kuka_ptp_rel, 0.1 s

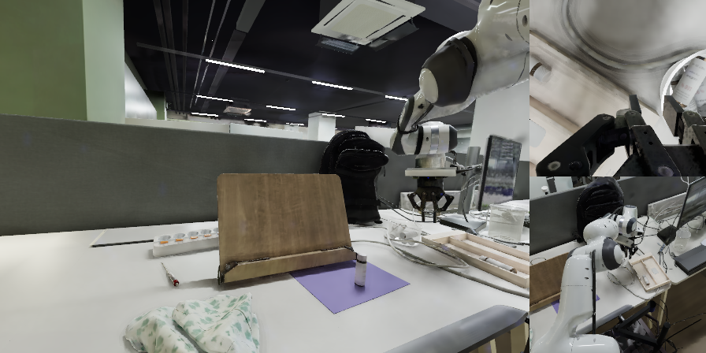R joints -31 62 -25 -59 22 108 13, 504 -531 109, -15 9 -99, 92 38 -10, 29. Camera 51 311 305, 92 -39 -10, -38 -92 5

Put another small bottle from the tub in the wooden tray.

PTP_REL {A1 0.77, A2 -0.07, A3 -0.32, A4 -0.57, A5 0.59, A6 1.20, A7 3.01}
